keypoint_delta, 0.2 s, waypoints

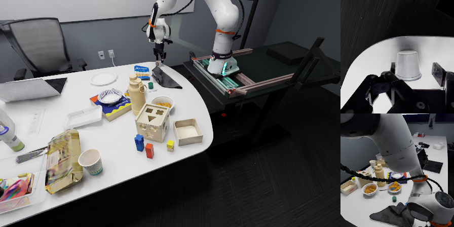R -92 683 1424, -3 100 -1, 71 1 -71, 64. Camera 732, 0 68 73, 100 0 0

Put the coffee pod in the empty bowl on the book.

R491516504507501497501500505
